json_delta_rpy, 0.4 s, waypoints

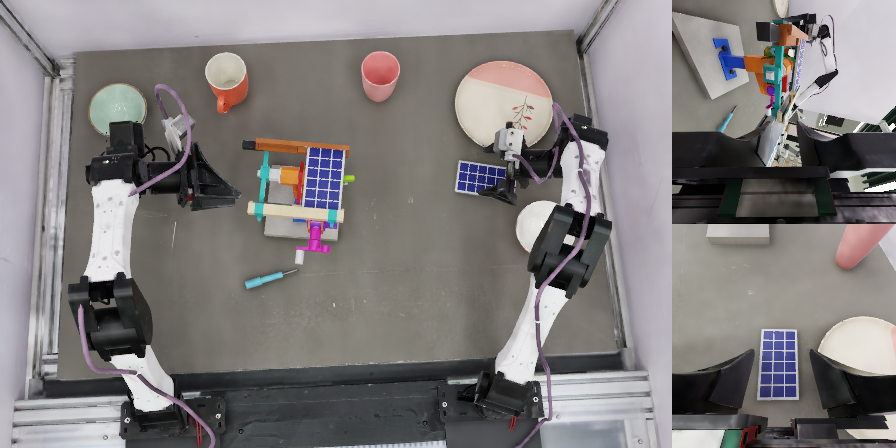R 456 -338 48, 20 87 -46, 98 -21 3, 85. L 377 161 216, 9 -94 -33, 0 -33 94, 40. Camera -14 -11 1441, 26 -1 -97, -5 -100 0

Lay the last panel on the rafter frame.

{"right": {"position": {"x": -2.9, "y": 2.0, "z": -21.6}, "rotation": {"roll": -0.1, "pitch": 0.2, "yaw": 0.2}, "grip": 1.00}, "left": {"position": {"x": -0.6, "y": 0.0, "z": -1.0}, "rotation": {"roll": 0.0, "pitch": 0.2, "yaw": 0.0}, "grip": 0.47}}
